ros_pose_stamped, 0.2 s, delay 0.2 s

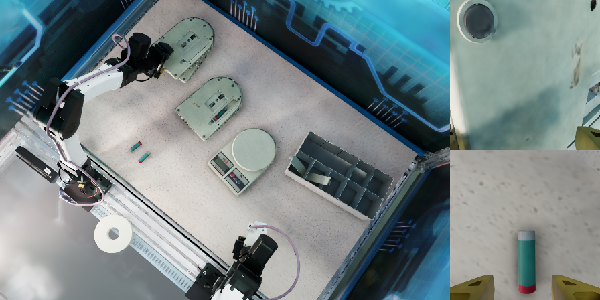R 168 -274 56, 37 17 -91, 40 -92 -1, 30. L 483 331 71, 69 -8 -72, 72 -9 69, 56. Camera 138 -195 1281, 17 13 -98, 62 -79 0
right_pose: {position: {x: 0.1683, y: -0.2737, z: 0.0565}, orientation: {x: -0.957, y: -0.199, z: -0.205, w: 0.046}}
right_gripper: {position: 0.0297}
left_pose: {position: {x: 0.4827, y: 0.3310, z: 0.0710}, orientation: {x: 0.694, y: 0.615, z: 0.249, w: 0.279}}
left_gripper: {position: 0.0565}

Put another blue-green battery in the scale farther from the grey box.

right_pose: {position: {x: 0.1683, y: -0.2736, z: 0.0565}, orientation: {x: -0.957, y: -0.199, z: -0.205, w: 0.046}}
right_gripper: {position: 0.0291}
left_pose: {position: {x: 0.4901, y: 0.3317, z: 0.1061}, orientation: {x: 0.657, y: 0.579, z: 0.324, w: 0.359}}
left_gripper: {position: 0.0442}
